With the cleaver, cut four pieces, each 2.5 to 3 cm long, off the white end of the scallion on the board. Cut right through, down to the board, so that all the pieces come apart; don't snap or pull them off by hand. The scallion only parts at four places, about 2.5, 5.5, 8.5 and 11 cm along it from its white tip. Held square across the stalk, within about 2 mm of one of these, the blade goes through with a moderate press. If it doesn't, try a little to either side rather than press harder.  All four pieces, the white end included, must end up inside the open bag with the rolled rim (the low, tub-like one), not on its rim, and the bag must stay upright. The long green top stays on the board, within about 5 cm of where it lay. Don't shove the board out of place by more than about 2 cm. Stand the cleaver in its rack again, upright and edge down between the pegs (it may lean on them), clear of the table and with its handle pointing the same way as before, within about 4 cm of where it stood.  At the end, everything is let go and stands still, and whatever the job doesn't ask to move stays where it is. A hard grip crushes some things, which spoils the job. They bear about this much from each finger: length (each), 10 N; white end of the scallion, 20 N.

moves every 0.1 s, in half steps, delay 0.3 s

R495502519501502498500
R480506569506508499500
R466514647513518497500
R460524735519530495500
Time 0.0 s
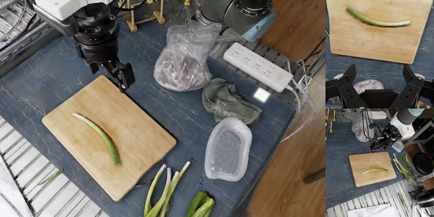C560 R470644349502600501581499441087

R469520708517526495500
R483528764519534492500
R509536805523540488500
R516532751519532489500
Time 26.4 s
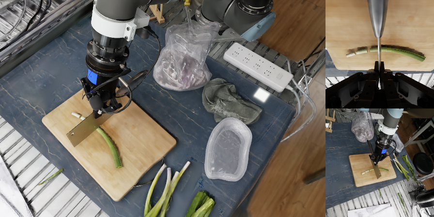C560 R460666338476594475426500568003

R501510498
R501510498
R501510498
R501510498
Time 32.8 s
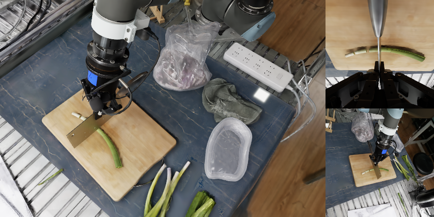C560 R460666337476594475426500568003

R500510500
R500510500
R500508500
R500508500
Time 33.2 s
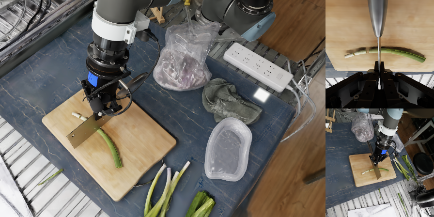C560 R460667337476594475426500568003

R500508500
R500508500
R500508500
R500510500
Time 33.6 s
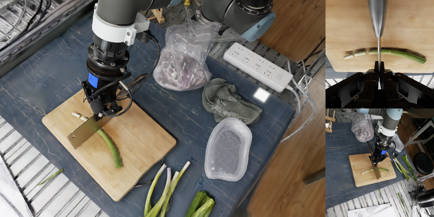C560 R460668337476594475426500568003

R500510500
R500508500
R500508500
R500508500
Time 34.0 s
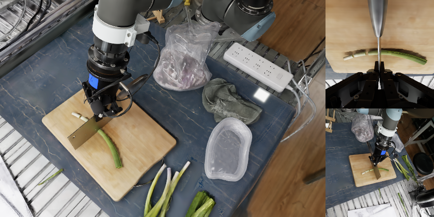C560 R460669337476594475426500568003

R500508500
R500508500
R500510500
R502512501
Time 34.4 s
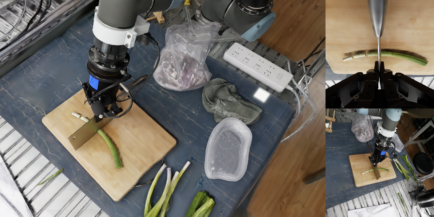C560 R460670337476594475426500568003

R500500500
hold
R502498501
R502496501
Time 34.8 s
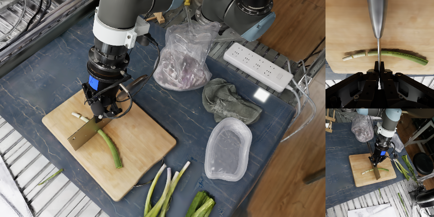C560 R460670337476594474426500568003

hold
R500494500
R501492498
R501492496
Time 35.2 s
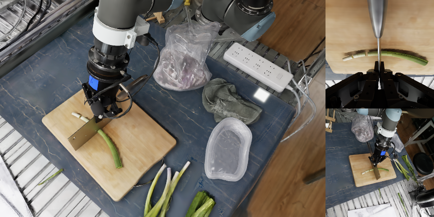C560 R460670337476594475426500568003

R502490494
R506490492
R506490492
R505492494
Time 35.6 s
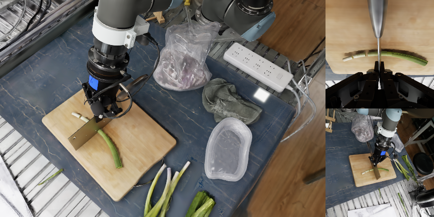C560 R460670337477594475426500568003

R504478495
R503466497
R500466497
R500472497
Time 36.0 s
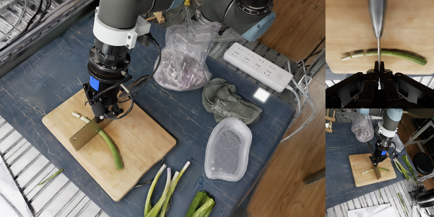C560 R461670336477594475426500568003

R498480499
R498488499
R498490499
R498494499
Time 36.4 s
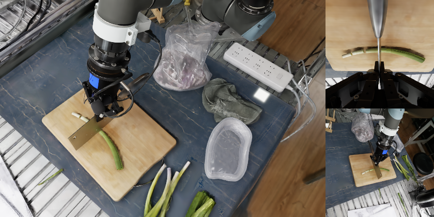C560 R461667336477594475426500568003

R500496500
hold
hold
R510502490500506500497
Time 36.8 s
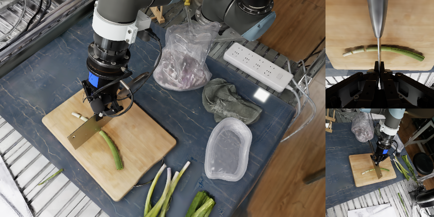C560 R461665336477594475426500568003

R528502474500518500497
R538504466500522500497
R532504469501520498497
R523506478501514498497
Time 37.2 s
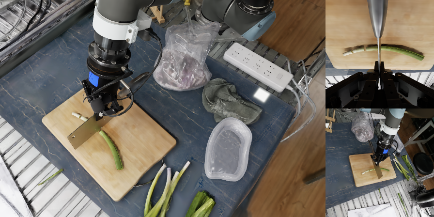C560 R462665335476594475427500569003

R514504488501508498497
R508504493
R504504498
R501506498
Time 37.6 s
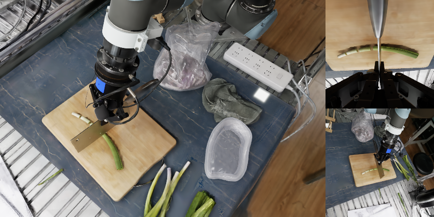C560 R465665332474594477433500574003

R500506500
R500504500
hold
hold
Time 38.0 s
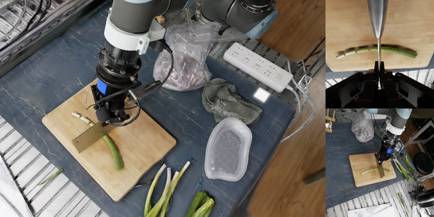C560 R466665331474594478434500575003

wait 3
R499502502
R500504500
R500506500
R500508500
R502510501
R502510501
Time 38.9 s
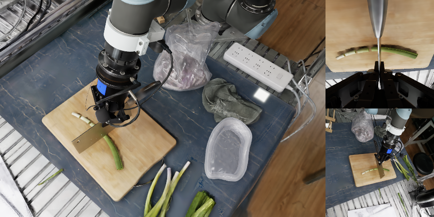C560 R466666331474594478434500575003

R502510501
R502510501
R502510501
R502510501
